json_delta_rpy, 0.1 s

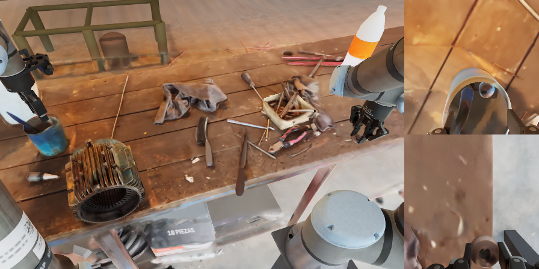R 272 -691 57, -1 0 -100, -100 0 1, 34. L 605 305 146, -1 0 -100, -87 -50 1, 61. Camera -127 -3 715, 64 -21 -74, -30 -95 0

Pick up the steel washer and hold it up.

{"right": {"position": {"x": 0.0, "y": 0.0, "z": 5.8}, "grip": 0.01}}
